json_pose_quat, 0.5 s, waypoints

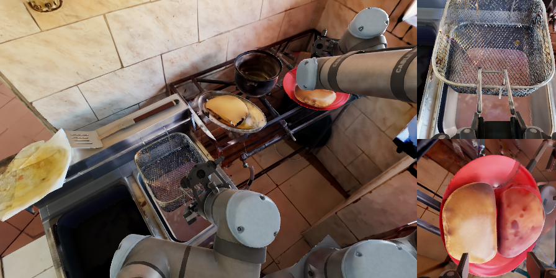R 465 -748 1008, 26 -42 -87, 46 -74 49, 66. L 347 -103 960, 50 1 -87, 6 -100 2, 40. Camera 156 1 1562, 47 -32 -82, -56 -83 0
{"right": {"position": [0.465, -0.748, 1.008], "rotation": [0.245, 0.930, 0.266, 0.069], "gripper": 0.066}, "left": {"position": [0.347, -0.103, 0.960], "rotation": [0.001, 0.966, 0.032, 0.256], "gripper": 0.040}}

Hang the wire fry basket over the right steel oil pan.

{"left": {"position": [0.346, -0.103, 0.933], "rotation": [0.000, 0.962, 0.032, 0.273], "gripper": 0.000}}
